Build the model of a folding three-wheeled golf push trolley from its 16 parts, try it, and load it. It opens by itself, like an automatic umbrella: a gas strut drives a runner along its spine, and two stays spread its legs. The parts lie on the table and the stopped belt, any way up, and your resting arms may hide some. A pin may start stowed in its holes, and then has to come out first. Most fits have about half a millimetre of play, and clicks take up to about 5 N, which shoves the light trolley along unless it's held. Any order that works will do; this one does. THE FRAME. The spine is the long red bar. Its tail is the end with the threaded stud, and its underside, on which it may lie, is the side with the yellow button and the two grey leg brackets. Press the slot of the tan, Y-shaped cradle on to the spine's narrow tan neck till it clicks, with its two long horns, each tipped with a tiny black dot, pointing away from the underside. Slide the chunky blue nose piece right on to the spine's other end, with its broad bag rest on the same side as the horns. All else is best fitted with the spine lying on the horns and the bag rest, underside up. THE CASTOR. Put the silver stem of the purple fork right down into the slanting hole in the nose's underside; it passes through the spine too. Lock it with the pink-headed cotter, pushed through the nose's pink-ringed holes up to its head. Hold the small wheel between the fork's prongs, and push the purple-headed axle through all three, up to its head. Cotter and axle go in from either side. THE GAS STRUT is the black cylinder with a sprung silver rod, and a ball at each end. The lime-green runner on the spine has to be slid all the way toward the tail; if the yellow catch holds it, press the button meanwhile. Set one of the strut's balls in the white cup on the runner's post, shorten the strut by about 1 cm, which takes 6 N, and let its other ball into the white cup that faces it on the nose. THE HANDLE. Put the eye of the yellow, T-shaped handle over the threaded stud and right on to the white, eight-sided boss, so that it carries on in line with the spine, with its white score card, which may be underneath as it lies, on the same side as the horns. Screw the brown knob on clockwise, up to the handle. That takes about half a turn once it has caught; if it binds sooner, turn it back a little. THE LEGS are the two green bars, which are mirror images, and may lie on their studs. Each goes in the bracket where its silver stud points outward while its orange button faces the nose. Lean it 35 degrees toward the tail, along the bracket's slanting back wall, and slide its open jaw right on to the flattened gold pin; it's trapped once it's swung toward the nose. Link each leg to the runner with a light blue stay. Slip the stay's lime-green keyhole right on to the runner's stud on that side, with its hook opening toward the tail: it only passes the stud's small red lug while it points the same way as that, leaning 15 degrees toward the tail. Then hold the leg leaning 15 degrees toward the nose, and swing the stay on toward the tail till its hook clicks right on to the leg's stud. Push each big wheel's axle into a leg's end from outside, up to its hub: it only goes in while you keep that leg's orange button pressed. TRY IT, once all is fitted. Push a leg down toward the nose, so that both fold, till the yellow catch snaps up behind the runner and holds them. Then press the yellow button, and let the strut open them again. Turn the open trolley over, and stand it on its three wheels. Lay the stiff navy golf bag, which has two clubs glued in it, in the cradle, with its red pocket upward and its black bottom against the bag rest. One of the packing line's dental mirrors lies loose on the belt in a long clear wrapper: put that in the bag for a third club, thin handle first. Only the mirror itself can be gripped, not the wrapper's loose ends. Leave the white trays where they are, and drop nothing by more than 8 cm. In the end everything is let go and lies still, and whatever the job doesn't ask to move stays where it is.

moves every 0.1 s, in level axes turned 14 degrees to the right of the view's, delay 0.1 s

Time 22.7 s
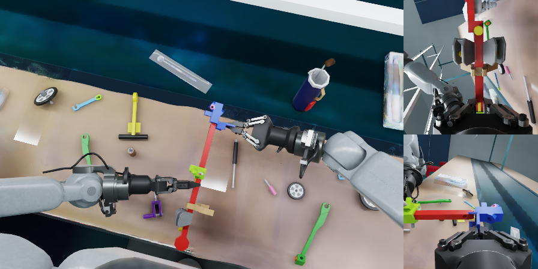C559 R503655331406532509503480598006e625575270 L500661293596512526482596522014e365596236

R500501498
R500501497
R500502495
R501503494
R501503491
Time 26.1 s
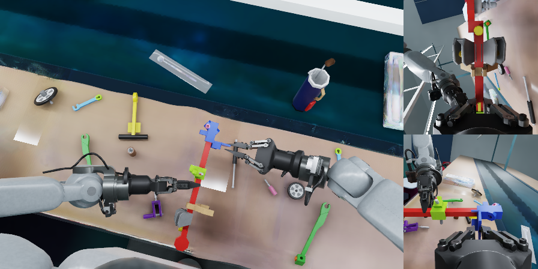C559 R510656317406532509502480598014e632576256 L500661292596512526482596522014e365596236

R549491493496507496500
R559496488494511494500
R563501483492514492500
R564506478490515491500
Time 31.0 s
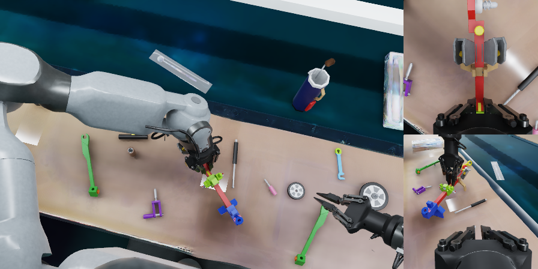C559 R571656299426561529539502592014e637564197 L501685300517597482570501572014e406570299

L500507500e510484506
L497505502
L499505501
L500505499e511488505
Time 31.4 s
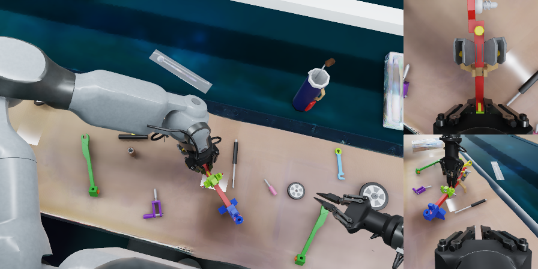C559 R571656299426561529539502592014e637564197 L501688300518597482569501572014e408567300

L501506498e514484506
L498504501
L498502501
hold
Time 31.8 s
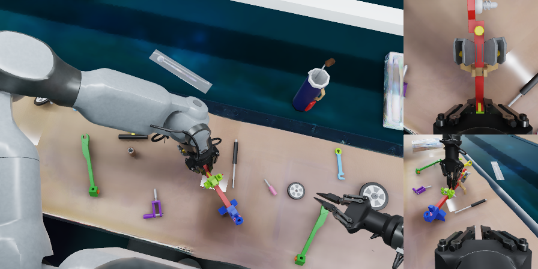C559 R571656299426561529539502592014e637564197 L501689300518597482569501572014e412563302

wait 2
L500501500500500500515
L500501500500500500515
L500500499500500500513
hold
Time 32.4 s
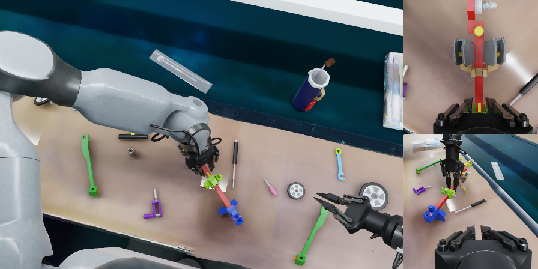C559 R571656299426561529539502592014e637564197 L501689300518597482569501572026e412563302

hold
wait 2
L498490502
L496480504
L495473506503501500500
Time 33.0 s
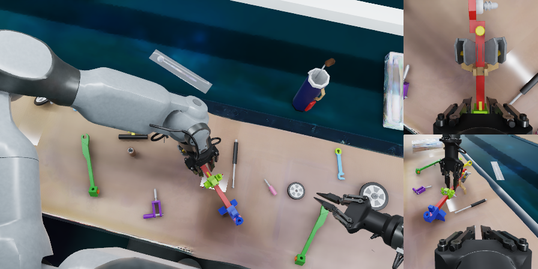C559 R571656299426561529539502592014e637564197 L500687300518597481569501572028e411561301

L496471506506501500500e498466495
L496473502515504502500e503458494
L493476499523506504500
L489484479524510506500
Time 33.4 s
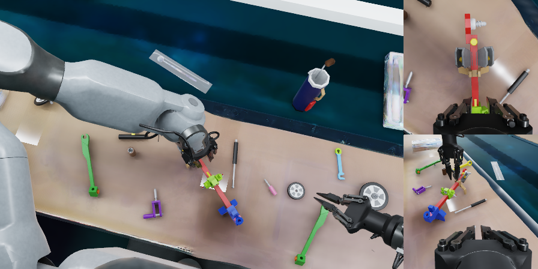C559 R571656299426561529539502592014e637564197 L498677305516599498571490570028e411549300

L484492470524512508500e530467502
L472502451513516509508e534466503
L457509443503518510508
L452516445492516508507
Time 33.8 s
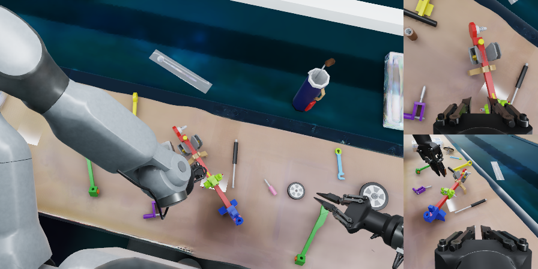C559 R571656299426561529539502592014e637564197 L489675293508597523584481551033e420537300

L454520446485514506500e516478495
L460524462488508504500e522486501
L465526472492505504500
L479525483496502502500
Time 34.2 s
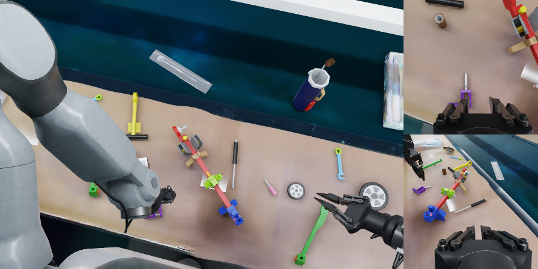C559 R571656299426561529539502592014e637564197 L472684273504600507592494538037e426532299

L491522493e522513510
L497513498e522504506
L497504500
hold
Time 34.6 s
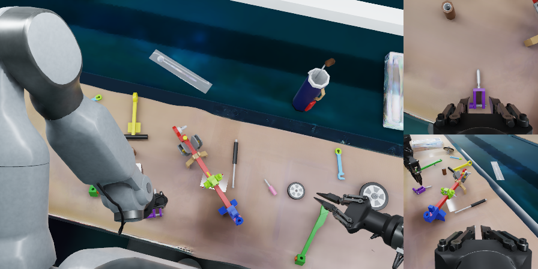C559 R571656299426561529539502592014e637564197 L468690270503600504593496537037e431536302

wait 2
L501507501
L501515502499500501500
L500519502e516515507
L500519502e517515507
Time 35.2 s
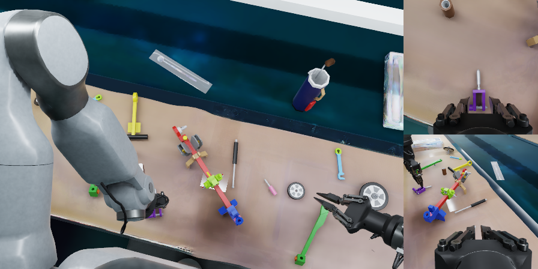C559 R571656299426561529539502592014e637564197 L468694270502600504593496537037e433539304

L500516501
L500515501499499501500
L500509502499499501476
L500503501500500501476
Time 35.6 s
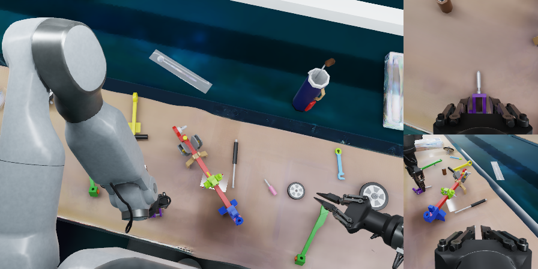C559 R571656299426561529539502592014e637564197 L469700270501600503593498538034e437544306

L500500500500500500483
L500500500500500500490
L500500500500500500490
L500500500500500500490
L500489500
L500479500
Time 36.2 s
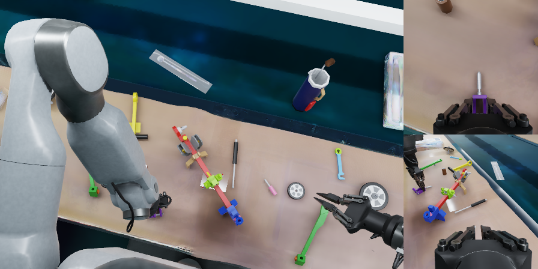C559 R571656299426561529539502592014e637564197 L468700271501600503593498538024e437544306

L504470501
L507466502
L527464510498498498490
L545464517496496497490
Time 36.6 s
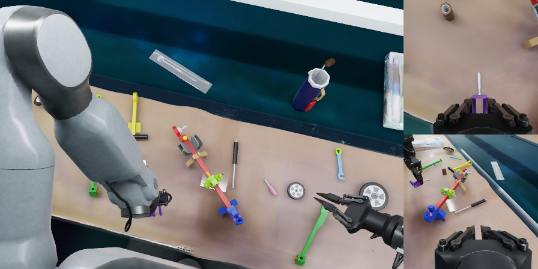C559 R571656299426561529539502592014e637564197 L470688271501600501592499539024e436533302

L561470522495495495490
L567477520493494494490e486511503
L571482514490492492490e480528510
L573483507487490489490
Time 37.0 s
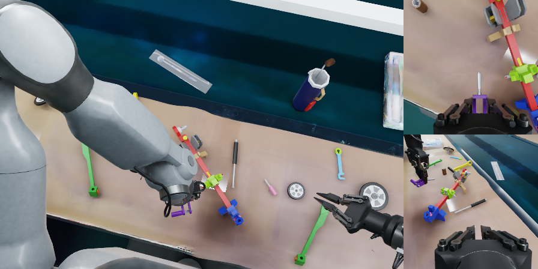C559 R571656299426561529539502592014e637564197 L494677276506599490589499546024e433530300

L571484500484490487490
L569485494482488485490e485547512
L560487488480487485490e478557510
L553488481478488484490
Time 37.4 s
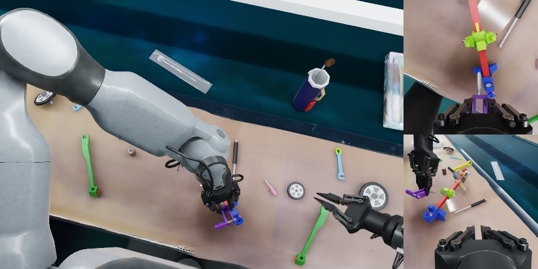C559 R571656299426561529539502592014e637564197 L523670273528591469580497560024e428545304

L539494482480490486490
L527499485483491488490
L513507492489494492490e485538497
L504512497495496496490e489530497
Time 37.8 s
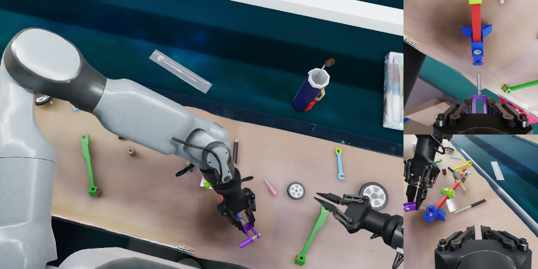C559 R571656299426561529539502592014e637564197 L537667265548573452571500571024e422563306

L502508500498498499490
L502501500
L502499501
hold
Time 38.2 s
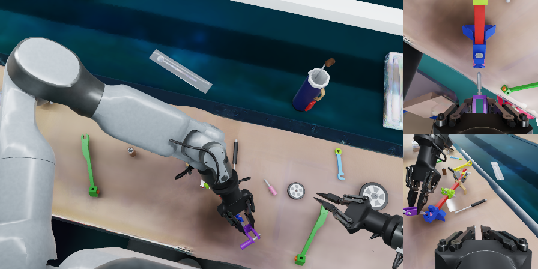C559 R571656299426561529539502592014e637564197 L538669265551571451569501573024e420569305

hold
L500501500501500499490
L499503501
L498505501501499499490
L497506501
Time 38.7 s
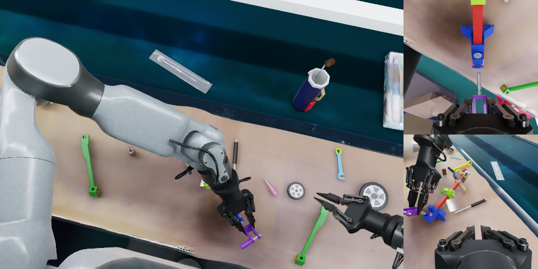C559 R571656299426561529539502592014e637564197 L538670265552571452569499573024e420570305

L497504500
Le495505498
Le495505498
hold
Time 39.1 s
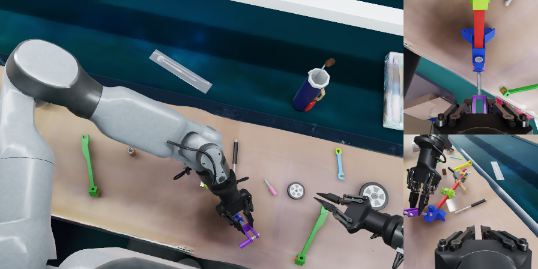C559 R571656299426561529539502592014e637564197 L538671266552571452568499573024e419571304

hold
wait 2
L499502501501499499490
L498503501
L498504500
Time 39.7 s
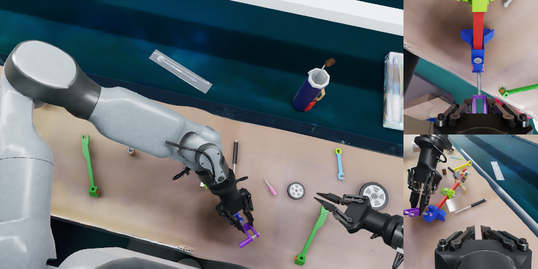C559 R571656299426561529539502592014e637564197 L538671266553571453568498574024e418572304

L498505501
L498505502
L497505502
L497504502
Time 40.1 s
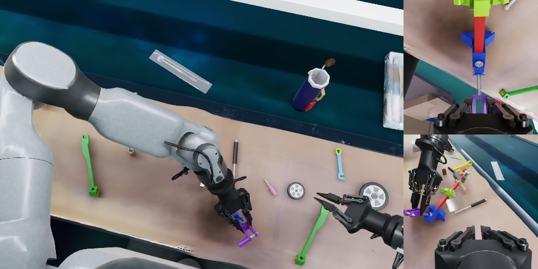C559 R571656299426561529539502592014e637564197 L537673266553571453568498574024e417573304

L496503503
L497504503
L497505502
L498506502e497508498
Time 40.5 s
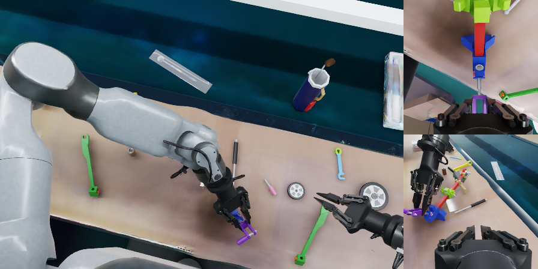C559 R571656299426561529539502592014e637564197 L536674267553571453568497574024e417573304

L498506502e497508498
L500503502
hold
hold
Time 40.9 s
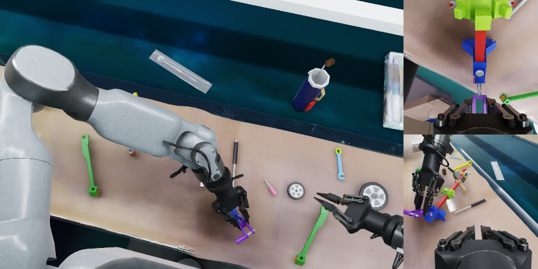C559 R571656299426561529539502592014e637564197 L535676268553571453568498574024e416575303

hold
L499503501
L497506503499500501490
L496508503
L497508503
L497506501
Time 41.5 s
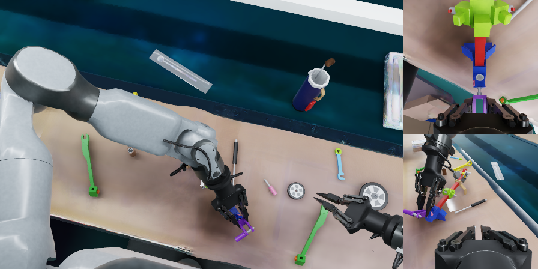C559 R571656299426561529539502592014e637564197 L534678269553571453567499574024e416576303

L497506501
L497506501
L498504500
L498504500
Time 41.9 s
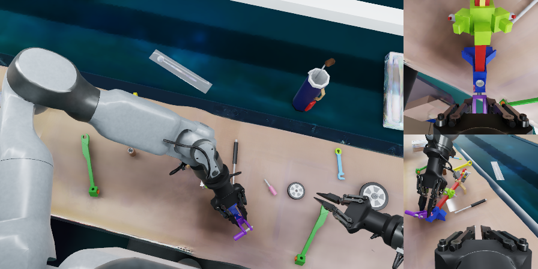C559 R571656299426561529539502592014e637564197 L534679270553571453568499574024e416577303

L498504500
L498504500
L499502500
hold
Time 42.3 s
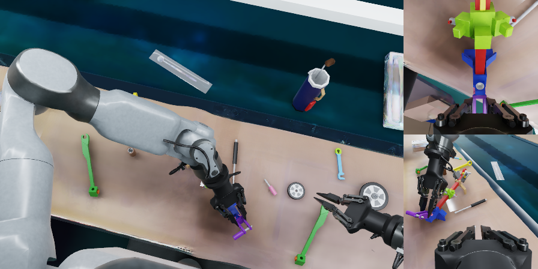C559 R571656299426561529539502592014e637564197 L533680270553571453567499574024e416577303

hold
R499501499499503499500
R498502497499507498500
R488523495498510497508
R480546493497512496508
R471558488495512496511
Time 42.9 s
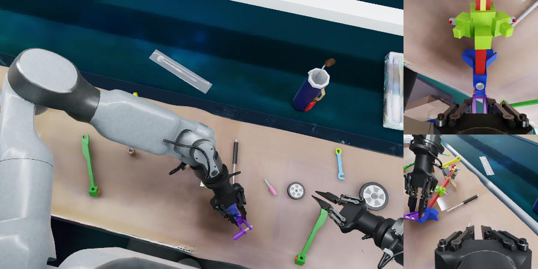C559 R570662300433564539551501586018e636564196 L533680270553571453568499574024e416577303

R468558488495511497507
R469550491495508498500
R471542495496506498500
R476529500498503499500
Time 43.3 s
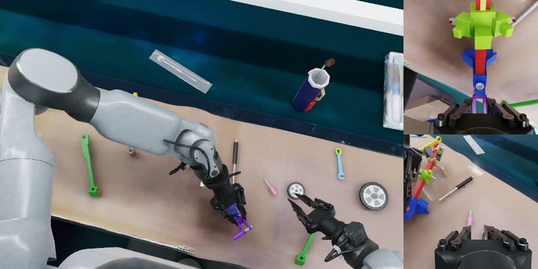C559 R561683299445569547566501576026e639565210 L533680270553571453568499574024e416577303

R479520500
R490511500
R496505499
R499502499
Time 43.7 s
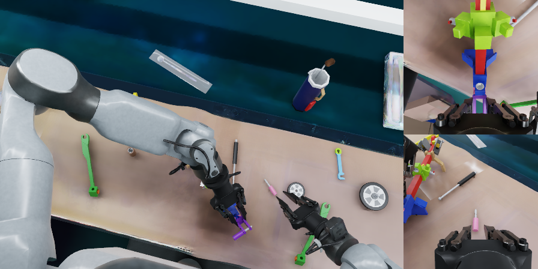C559 R555689300446570546566502575026e640568223 L533680270553571453568499574024e416577303

hold
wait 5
R496505503499501500500
R492510506499502500500
R488513506
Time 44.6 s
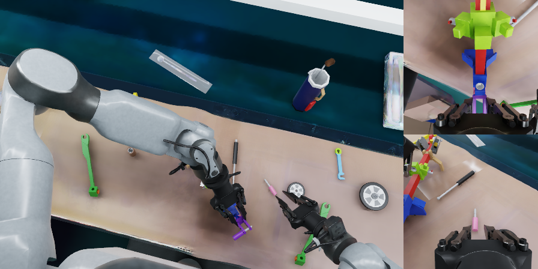C559 R554691301447570547568502574026e640569226 L533680270553571453568499574024e416577303

R487514505499501500500
R488513505
R488511504500501500500
R494506502500500500480
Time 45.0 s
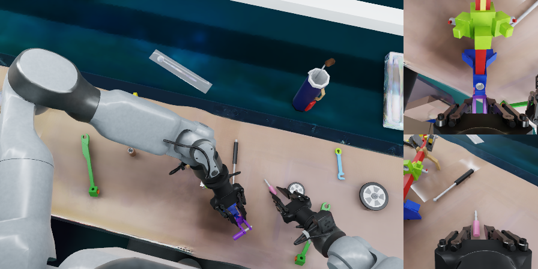C559 R550696304448571548570503572026e639572235 L533680270553571453568499574024e416577303

R496502498499499500480
R500500500500500500487
R500500501500500500495
R500500501500500500495
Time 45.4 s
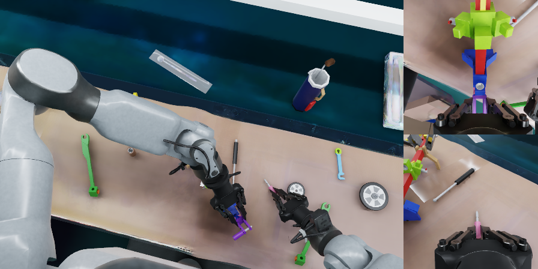C559 R549697304448571548570503572011e638572238 L533680270553571453568499574024e416577303

R500500500500500500495
R500490500
R500481500
R499471502501499500490
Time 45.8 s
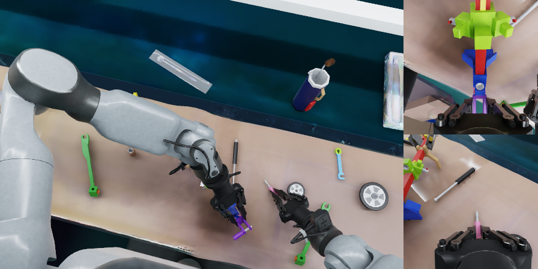C559 R549695303448571547569503572011e639572236 L533680270553571453568499574024e416577303

R499467503501497500490
R498468502502488501490
R498472500502479501490
R502482501502476500490
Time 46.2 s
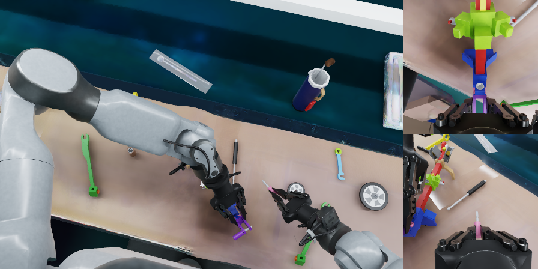C559 R547684301441571538558505582011e640569226 L533680270553571453568499574024e416577303

R502489503503475500490
R500496501502474500490
R498499500502474500490
R498501500502474500490
